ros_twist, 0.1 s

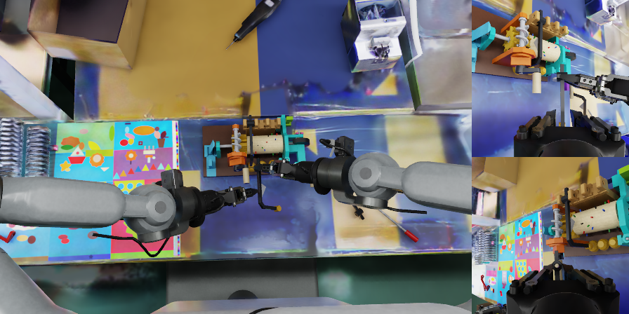R 370 -44 166, 25 68 -69, -1 -71 -71, 16. L 308 -17 186, 25 -68 -68, 0 -71 71, 25. Camera 136 23 1135, 26 -1 -96, -3 -100 0

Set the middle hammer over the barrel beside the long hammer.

right_twist: {linear: {x: 0.000, y: 0.000, z: 0.000}, angular: {x: 0.00, y: 0.00, z: 0.00}}
right_gripper: {position: 0.000}
left_twist: {linear: {x: 0.006, y: -0.024, z: -0.042}, angular: {x: 0.00, y: 0.00, z: 0.00}}
left_gripper: {position: 0.025}
